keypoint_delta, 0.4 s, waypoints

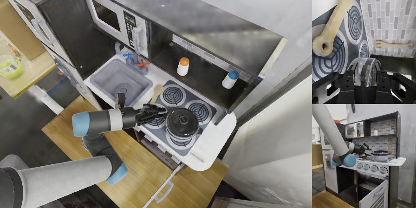R 18 594 268, 91 30 28, 28 -95 9, 30. Camera 914, 0 89 46, 100 0 0

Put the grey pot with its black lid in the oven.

R503500500508473504491531498
